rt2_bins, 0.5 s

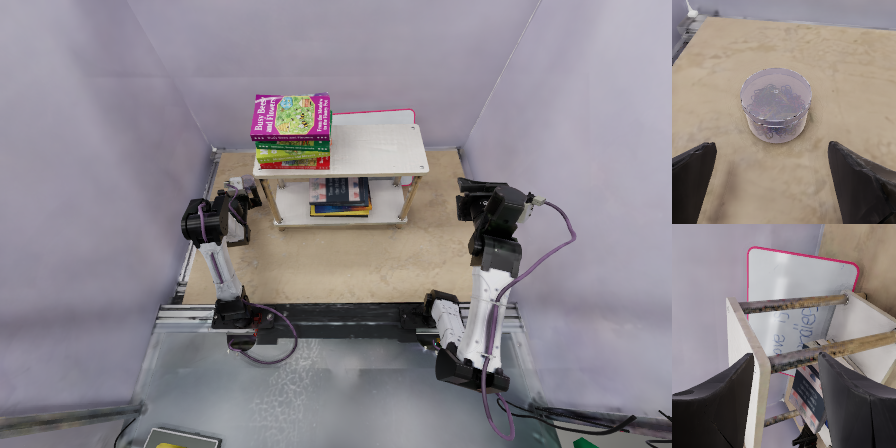R 263 -339 356, 90 -24 -37, -41 -16 -90, 48. L 479 372 56, 98 14 -11, 14 -99 0, 86. Camera -176 -3 952, 49 1 -87, 0 -100 -1

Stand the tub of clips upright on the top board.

0 128 128 128 128 128 128 116 150 130 105 128 128 128 0
